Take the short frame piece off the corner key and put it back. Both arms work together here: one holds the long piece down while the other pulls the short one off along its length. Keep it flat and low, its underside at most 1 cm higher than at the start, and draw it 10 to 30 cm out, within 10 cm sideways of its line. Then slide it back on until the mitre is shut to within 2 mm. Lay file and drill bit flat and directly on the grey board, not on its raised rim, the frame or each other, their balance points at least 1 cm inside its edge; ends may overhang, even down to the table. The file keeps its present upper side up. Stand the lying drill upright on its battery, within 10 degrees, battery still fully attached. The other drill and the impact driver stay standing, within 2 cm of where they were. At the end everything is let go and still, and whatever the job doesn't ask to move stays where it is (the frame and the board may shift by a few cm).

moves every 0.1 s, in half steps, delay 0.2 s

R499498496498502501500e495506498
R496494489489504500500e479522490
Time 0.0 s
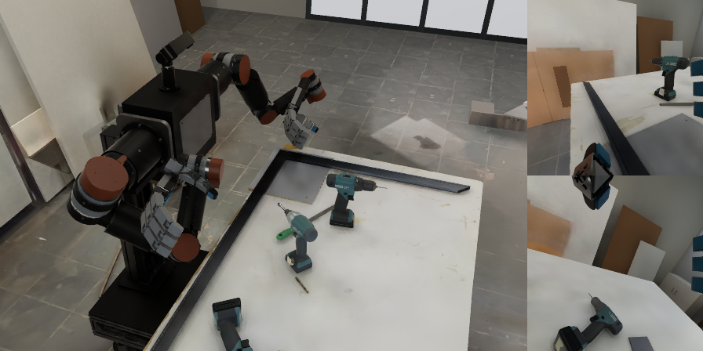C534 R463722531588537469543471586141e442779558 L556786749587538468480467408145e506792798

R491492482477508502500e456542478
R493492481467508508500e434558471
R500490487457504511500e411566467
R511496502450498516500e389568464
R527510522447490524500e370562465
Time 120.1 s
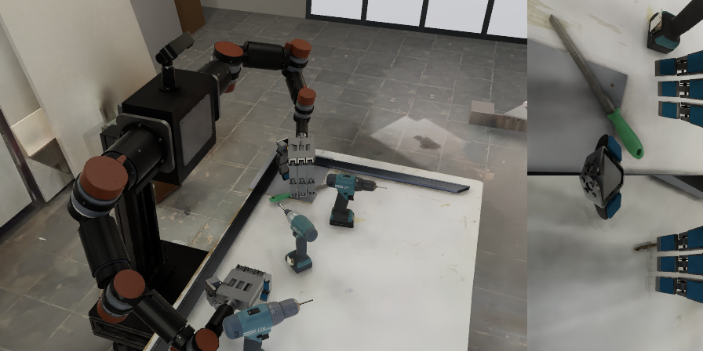C534 R480817538494600506417498444074e413768505 L532806680507600506546503411075e536737795

R499504498e506502504
R499510496e510506509
R499512496e510506509
R499506498e508502504
hold
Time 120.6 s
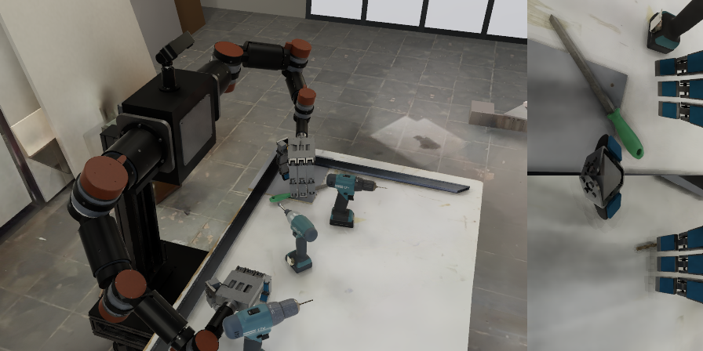C534 R480819538494600506417498445074e413769506 L532806680507600506546503411075e536737795

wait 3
R500500500
R500504500
R500504500
R498504501
R500504506
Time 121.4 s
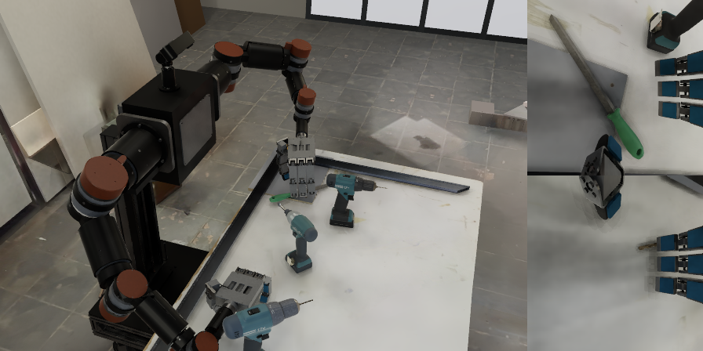C534 R480820537494600506417498445074e414769507 L532806680507600506546503411075e536737795

R502502510
R502502518
R503502525
R501500527
R501500527
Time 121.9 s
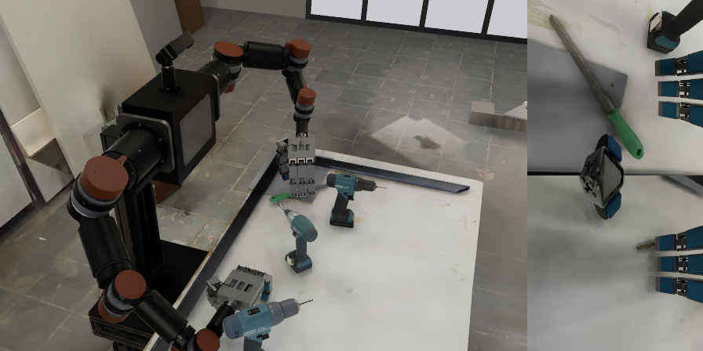C534 R481820541494600506417498445072e413769506 L532806680507600506546503411075e536737795

R503500525
R503500525
R503502526
R503502526
R503500520
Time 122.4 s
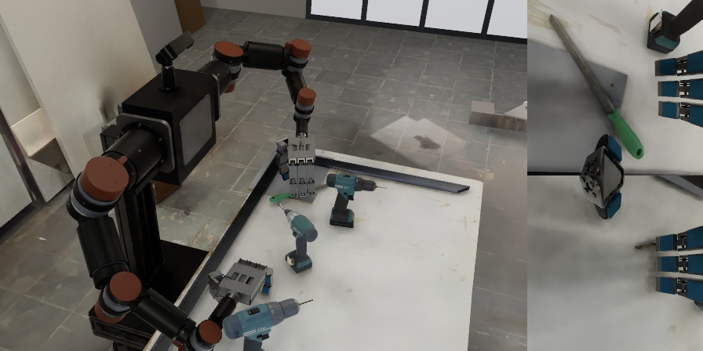C534 R482820548494600506417498445073e410770505 L532806680507600506546503411075e536737795

R502500516
R502500518
R502500518
R502502516
R501502515
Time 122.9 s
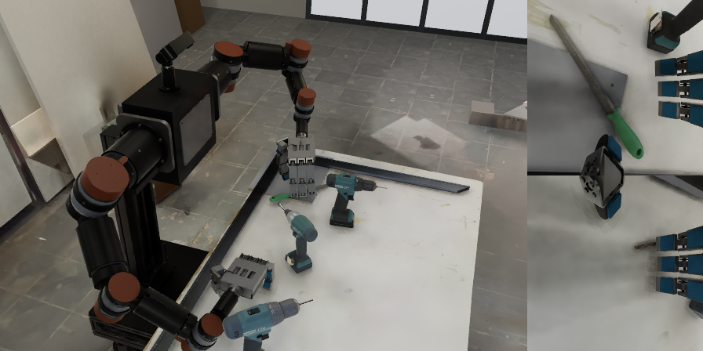C534 R483820553494600506417498445073e409770505 L532806680507600506546503411075e536737795

R501500515
R499500509
R501500508
R502502510
R502502510
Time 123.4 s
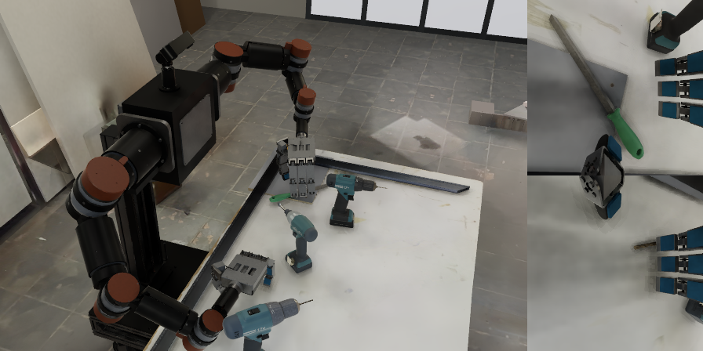C534 R483820556494600506417498445074e409771505 L532806680507600506546503411075e536737795

R501500508
R501500508
R500500506
R500500506
R500502506
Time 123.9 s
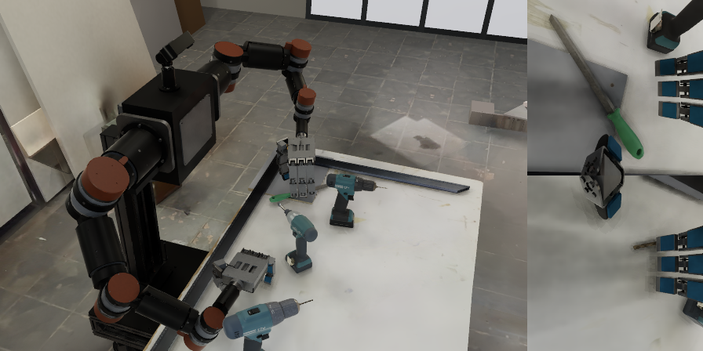C534 R484820559494600506417498445074e409771506 L532806680507600506546503411075e536737795

R500502506
R500500504
R500500504
R501500504
R501500504
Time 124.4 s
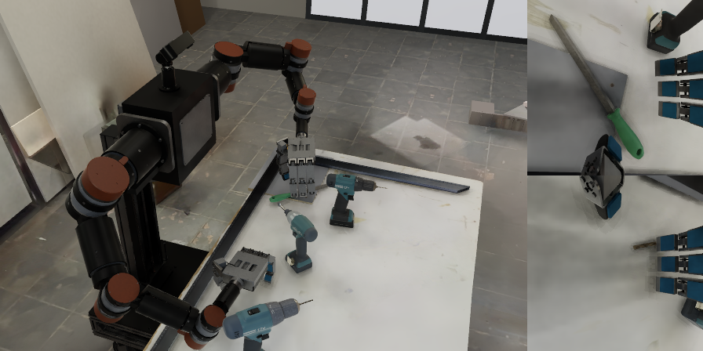C534 R484820560494600506417498445074e409771506 L532806680507600506546503411075e536737795

R500502506
R500502506
R500500504
R500500504
R501500504
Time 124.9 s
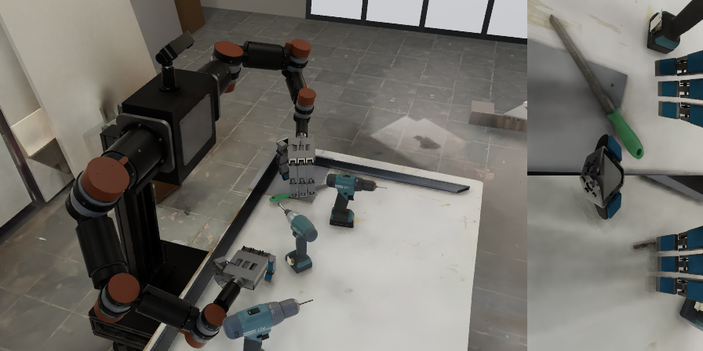C534 R484820561494600506417498445074e409772506 L532806680507600506546503411075e536737795

R501500504
hold
hold
hold
hold
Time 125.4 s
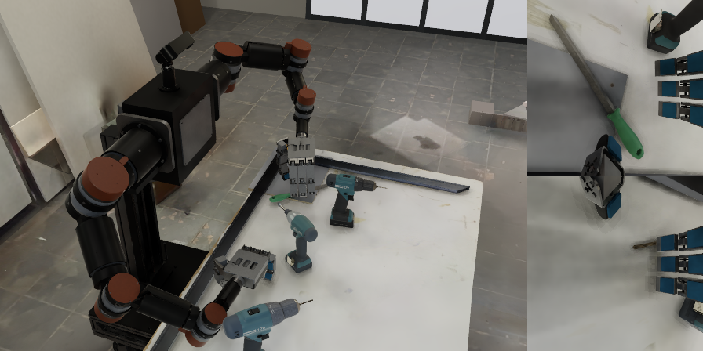C534 R484820562494600506417498445074e409772506 L532806680507600506546503411075e536737795

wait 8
R502500512
R505500524
R502500518
R502500518
R505500524
R504500528
R504500528
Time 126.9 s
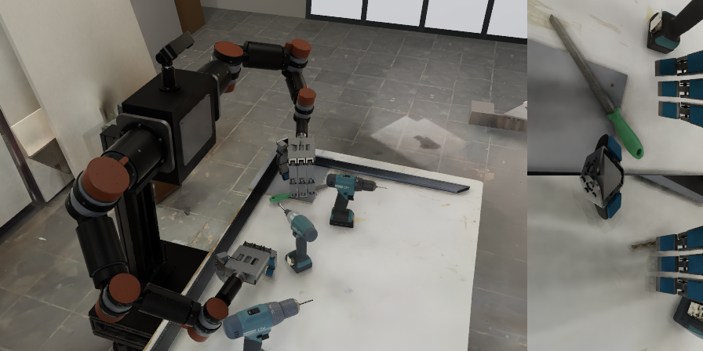C534 R485820567494600506417498445074e409773507 L532806680507600506546503411075e536737795

R504500528
R502500523
R502500523
R505500526
R504500528
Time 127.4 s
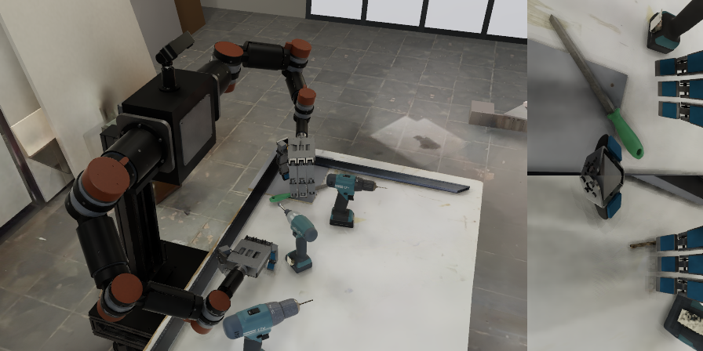C534 R486820574494600506417498445074e410774508 L532806680507600506546503411075e536737795

R504500528
R503500526
R503500526
R504500528
R503500520
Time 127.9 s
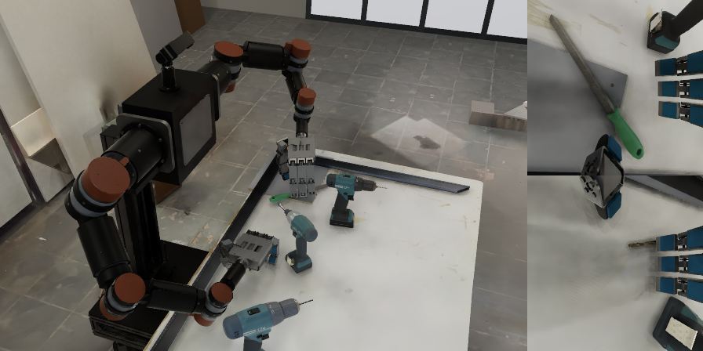C534 R487820582494600506417498445074e411775510 L532806680507600506546503411075e536737795

R503500520
R503500525
R504500528
R504502528
R504502528
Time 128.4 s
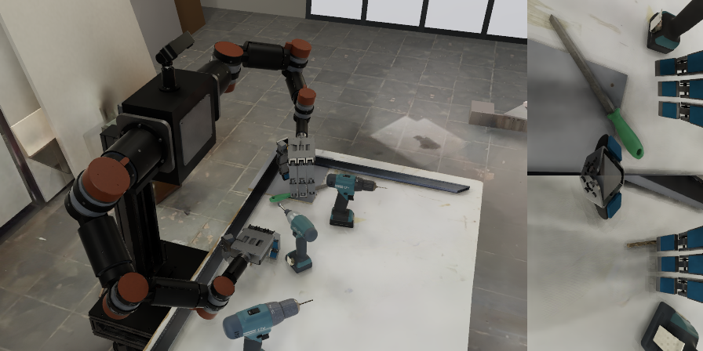C534 R488820588494600506417498445074e413777512 L532806680507600506546503411075e536737795

R504502528
R503502526
R501500519
R501500521
R505500526
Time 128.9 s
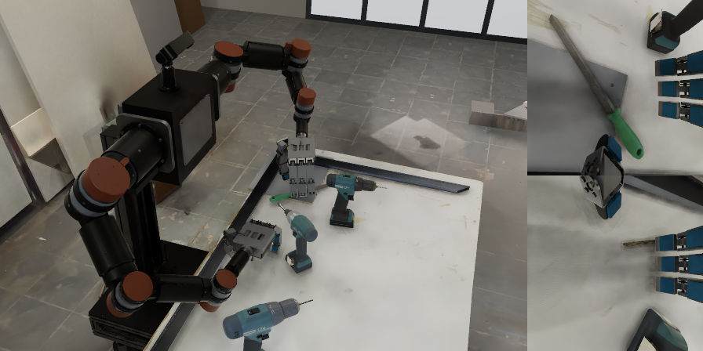C534 R490820595494600506417498445073e415778515 L532806680507600506546503411075e536737795

R503500526
R503502526
R504502528
R504500528
R504500528
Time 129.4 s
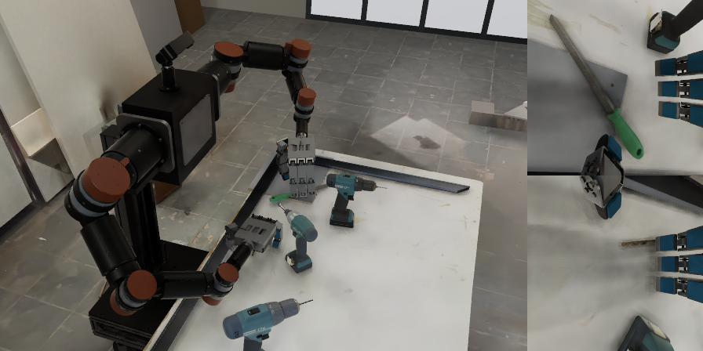C534 R491820602494600506417498445073e417780518 L532806680507600506546503411075e536737795

R503500520
R501500519
R503500525
R504502528
R504502528
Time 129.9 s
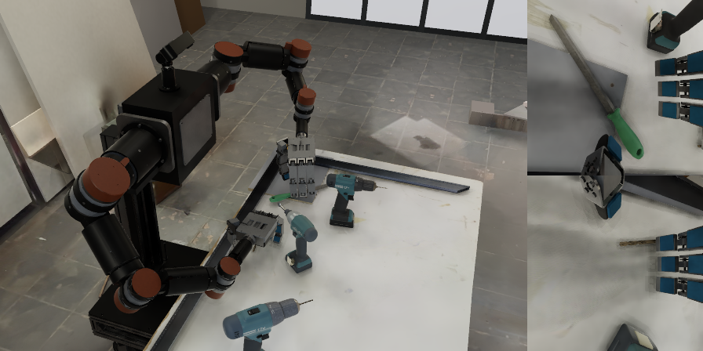C534 R492820608494600506417498445074e420781520 L532806680507600506546503411075e536737795

R503500526
R503500526
R503500526
R503500520
R502500518
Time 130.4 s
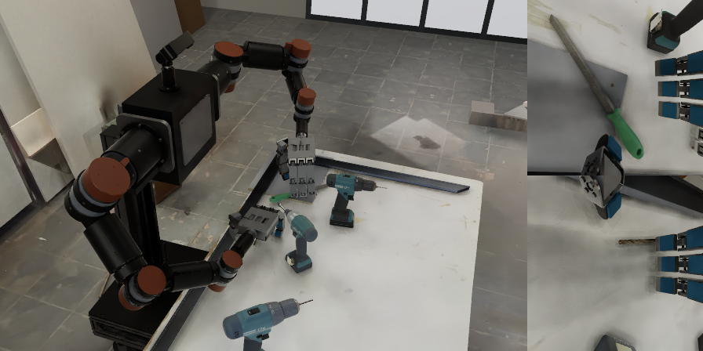C534 R493820616494600506417498445074e422782524 L532806680507600506546503411075e536737795

R502502518
R502502518
R502502516
R501502515
R500502513
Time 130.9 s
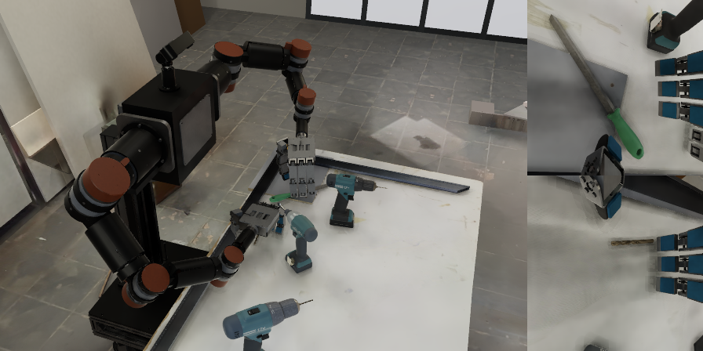C534 R494820620494600506417498445074e424783527 L532806680507600506546503411075e536737795

R502504512
R502504512
R500502511
R501502508
R501504508
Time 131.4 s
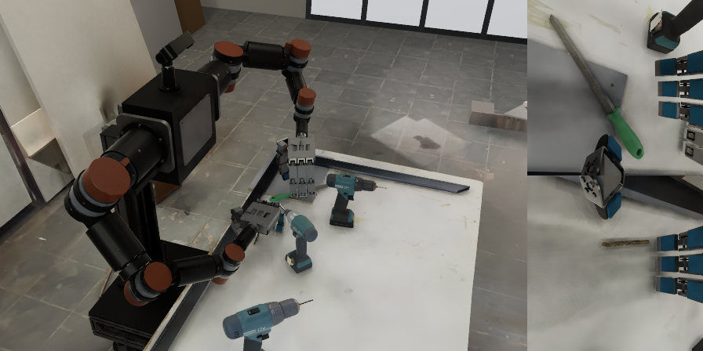C534 R494821623494600506417498445074e425784529 L532806680507600506546503411075e536737795

R501502508
R500502506
R500502504
R500500504
R500500504
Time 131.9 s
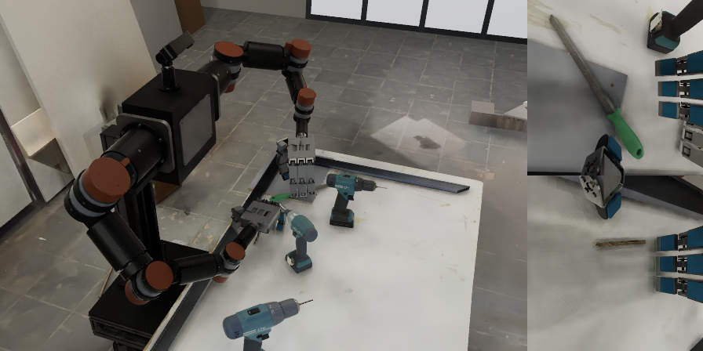C534 R495821626494600506417498445073e426784531 L532806680507600506546503411075e536737795

R500500504
R500500506
R500500506
R500500504
R500500504
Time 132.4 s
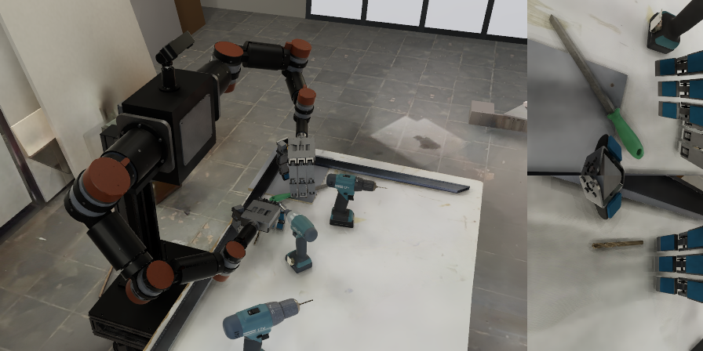C534 R495821627494600506417498445072e426784532 L532806680507600506546503411075e536737795

R500500504
R500500504
R500500506
hold
hold
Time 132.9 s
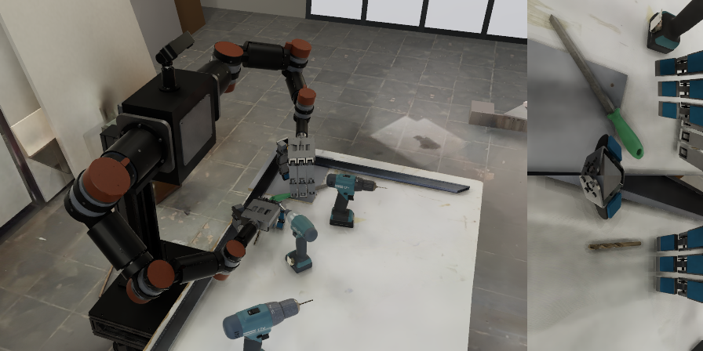C534 R495821628494600506417498445073e427784532 L532806680507600506546503411075e536737795

R500502500
R500504500
hold
R500500500
hold
R500498500
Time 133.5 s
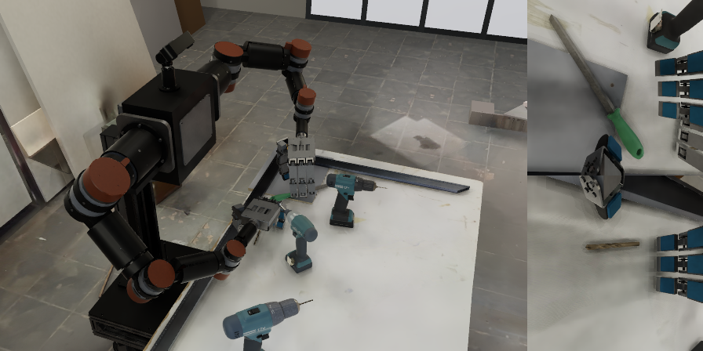C534 R495821629494600506417498444073e427784533 L532806680507600506546503411075e536737795

hold
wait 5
R495494498
R492490496
R493488488
R495488481
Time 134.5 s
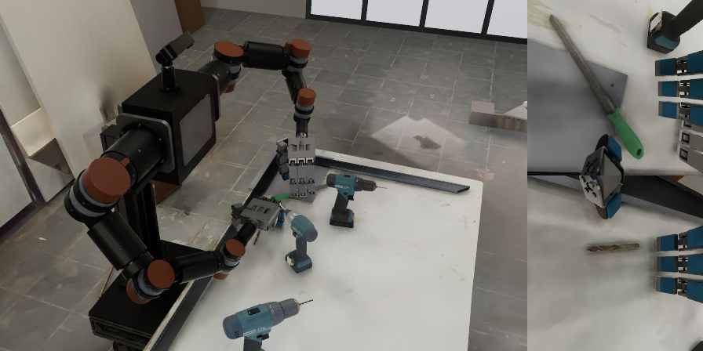C534 R494820628494600506417498444074e427784532 L532806680507600506546503411075e536737795

R495494476
R494498472
R494500472
R494500472
R496500482
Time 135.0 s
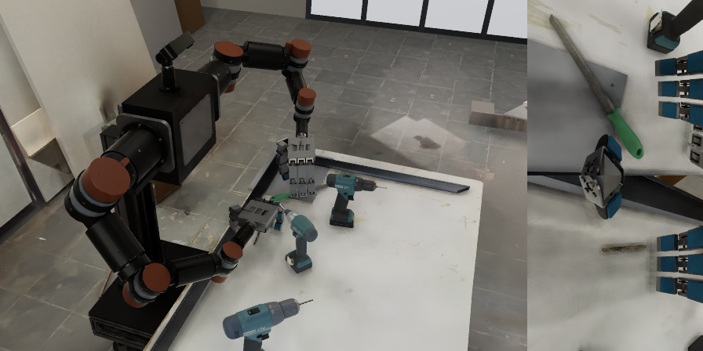C534 R492818623494600506417498444074e424783527 L532806680507600506546503411075e536737795

R496500484
R495500481
R495502481
R496500482
R496500482
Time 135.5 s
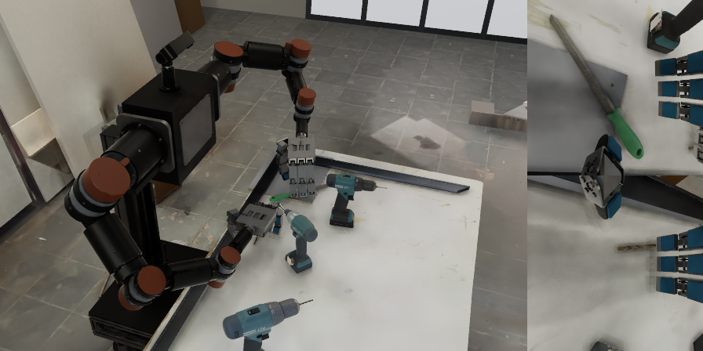C534 R491818617494600506417498444074e422782524 L532806680507600506546503411075e536737795

R496500484
R498500488
R498500488
R498500490
R497500492
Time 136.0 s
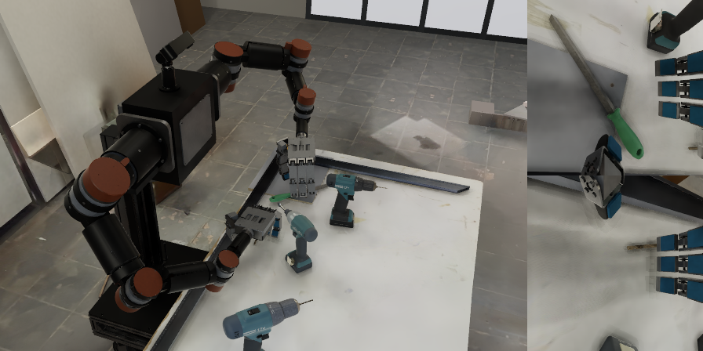C534 R490818613494600505417498444074e420781522 L532806680507600506546503411075e536737795

R497500492
R499500492
R499500492
R497500492
R498500494
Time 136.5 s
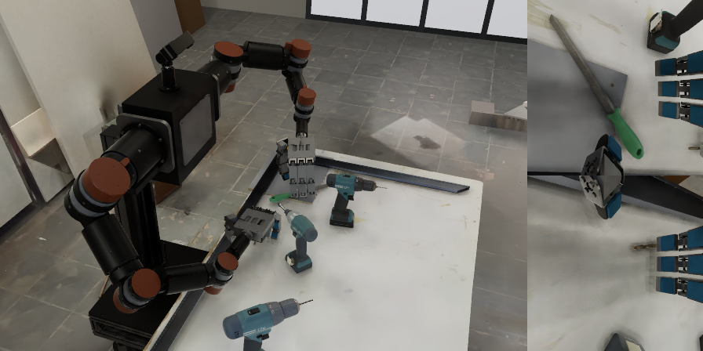C534 R489819611494600505417498444074e419781520 L532806680507600506546503411075e536737795

R499500496
R500500496
R500500494
R498500494
R499500496
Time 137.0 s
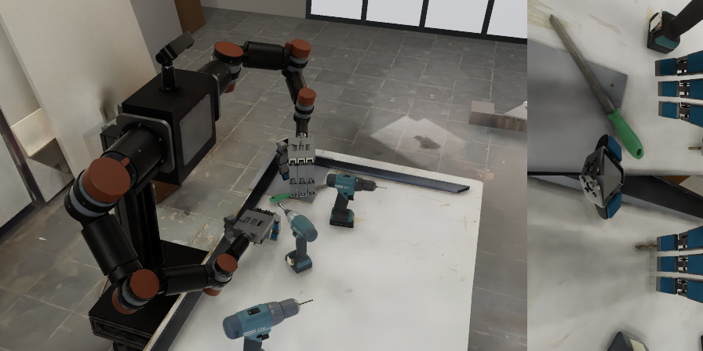C534 R489819610494600505417498444074e418781520 L532806680507600506546503411075e536737795

R499500496
R499500496
R499500496
R500500496
R500502496
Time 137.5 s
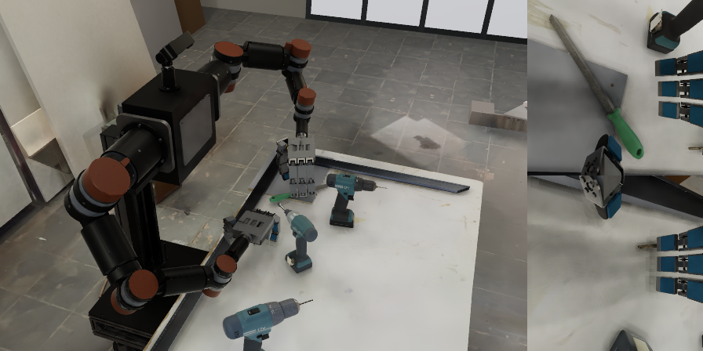C534 R489819609494600505417498444074e418781519 L532806680507600506546503411075e536737795

R499502496
R499502498
hold
hold
hold
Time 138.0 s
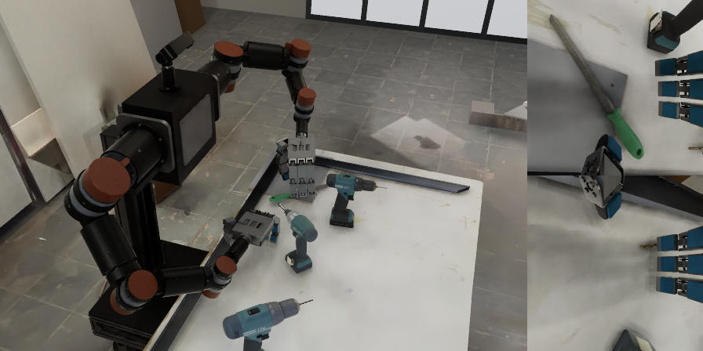C534 R489819608494600505417498444074e417781519 L532806680507600506546503411075e536737795

hold
R500502500
R500504500
R500504500
R500504500
R501504508
R504502516
R506502521
R505502526
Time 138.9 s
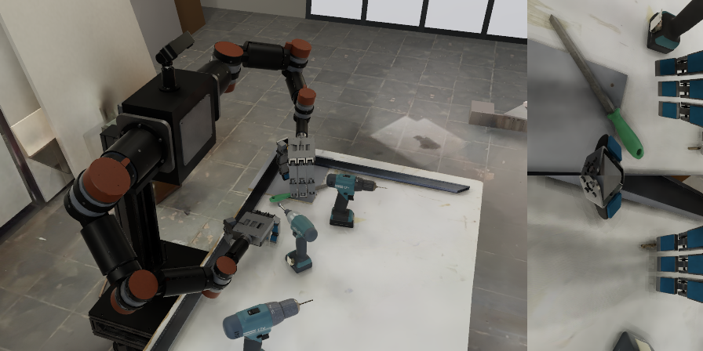C534 R489820609494600506417498445074e418781520 L532806680507600506546503411075e536737795

R504500522
R506500521
R506502523
R505502524
R506502521
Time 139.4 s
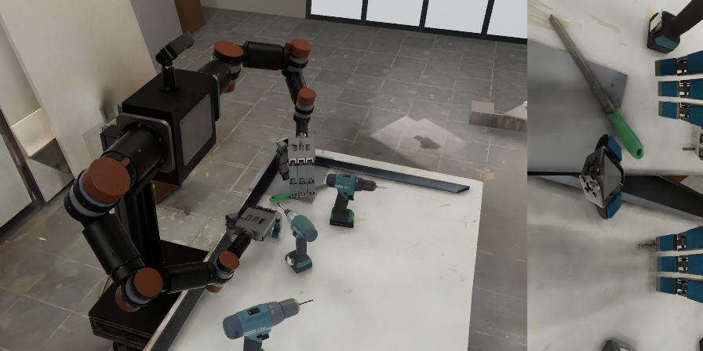C534 R490820615494600506417498445073e420782523 L532806680507600506546503411075e536737795

R505502519
R504502518
R504502516
R504500516
R503500514
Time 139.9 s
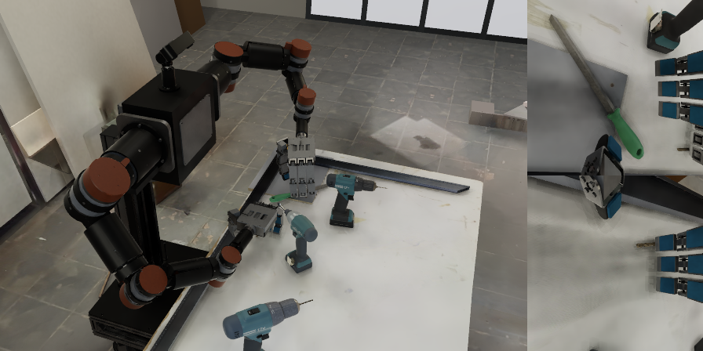C534 R492820620494600506417498445073e423783526 L532806680507600506546503411075e536737795

R502500512
R502502510
R503502509
R503500509
R501500508
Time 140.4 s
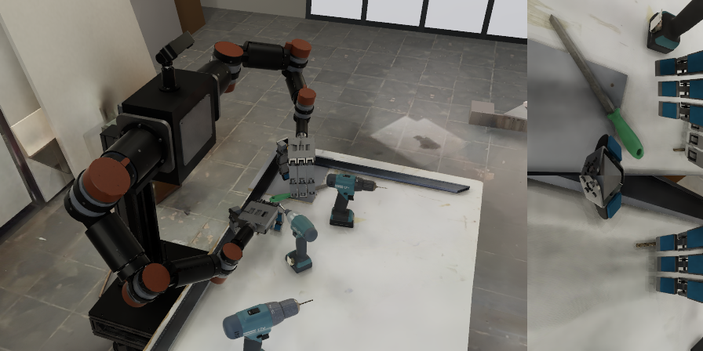C534 R493820624494600506417498445074e424784528 L532806680507600506546503411075e536737795

R500502506
R502502506
R502502506
R502500506
R502500506
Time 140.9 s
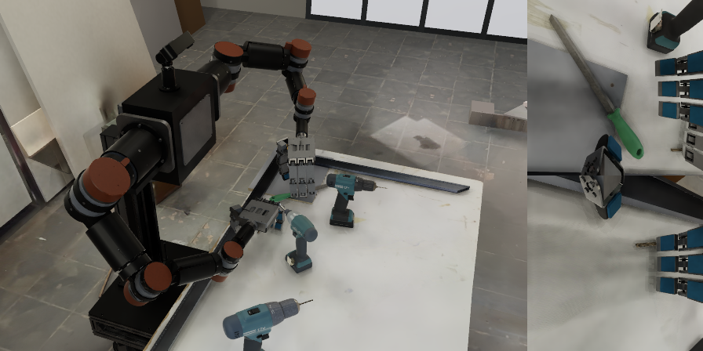C534 R493820625494600506417498445074e425784530 L532806680507600506546503411075e536737795

R500502504
R500502504
R501502504
R501500504
R501500504
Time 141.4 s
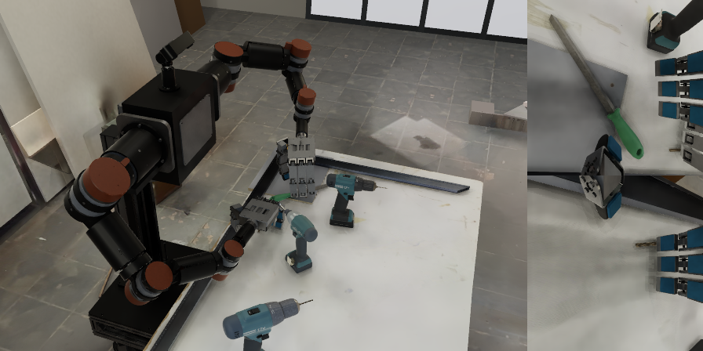C534 R493820627494600506417498445074e426784531 L532806680507600506546503411075e536737795

R502502506
R502502506
R500500504
R500500504
hold
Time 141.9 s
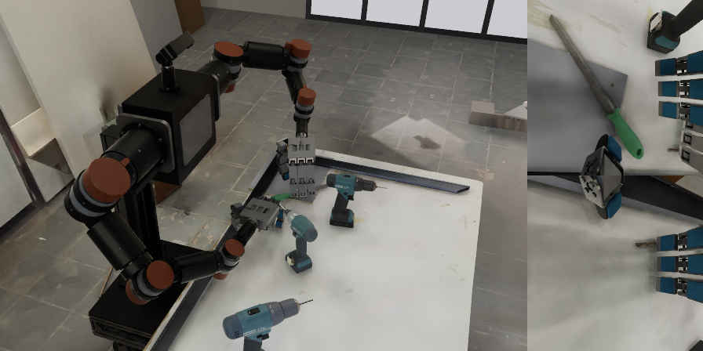C534 R494820628494600506417498445074e426784531 L532806680507600506546503411075e536737795

hold
hold
R500502500
R500500500
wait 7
R499496498
R499490498
R496492489
R492496477
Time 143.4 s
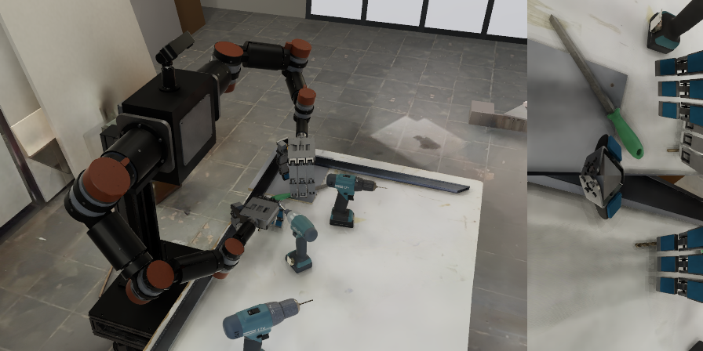C534 R494819628494600506417498445074e426784531 L532806680507600506546503411075e536737795

R490498474
R488498474
R488498474
R490498474
R490498474
